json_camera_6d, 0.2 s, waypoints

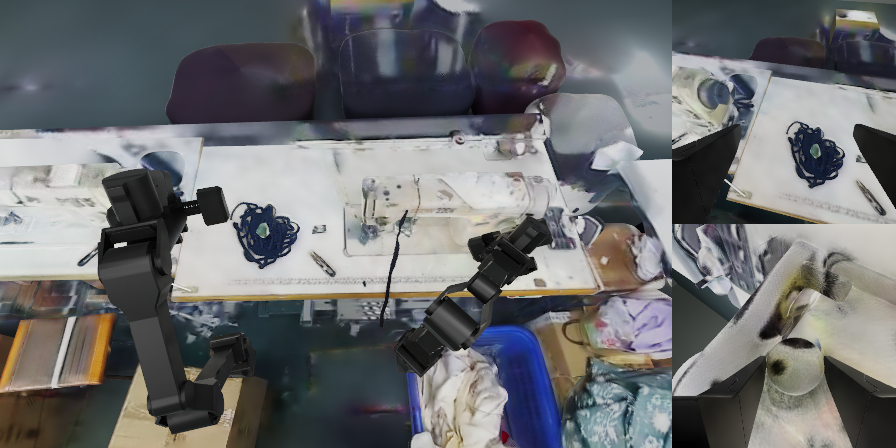R 460 18 955, 44 -34 83, -79 30 54, 42. L -292 -45 673, -16 -42 89, 98 -20 8, 86. Camera 973, -2 -47 -88
{"right": {"position": [0.460, 0.018, 0.955], "rotation": [0.435, 0.891, 0.131, -0.785, 0.304, 0.539], "gripper": 0.042}, "left": {"position": [-0.292, -0.045, 0.673], "rotation": [-0.143, -0.886, -0.441, 0.977, -0.198, 0.081], "gripper": 0.086}}

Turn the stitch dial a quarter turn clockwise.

{"right": {"position": [0.460, 0.018, 0.956], "rotation": [0.331, 0.933, 0.143, -0.876, 0.248, 0.413], "gripper": 0.037}, "left": {"position": [-0.292, -0.045, 0.673], "rotation": [-0.144, -0.886, -0.441, 0.977, -0.199, 0.081], "gripper": 0.086}}
